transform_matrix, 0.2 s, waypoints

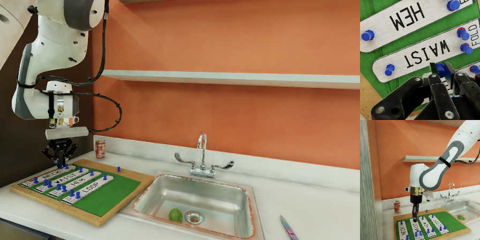R 455 307 204, 2 6 -100, -89 45 1, 12. Camera -78 -368 532, 95 28 -16, 29 -96 5
matrix: -0.449 -0.893 0.019 0.455 -0.891 0.449 0.064 0.307 -0.066 0.012 -0.998 0.204; gripper: 0.012

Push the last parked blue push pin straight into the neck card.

matrix: -0.447 -0.894 0.042 0.411 -0.890 0.449 0.082 0.383 -0.092 -0.001 -0.996 0.210; gripper: 0.000
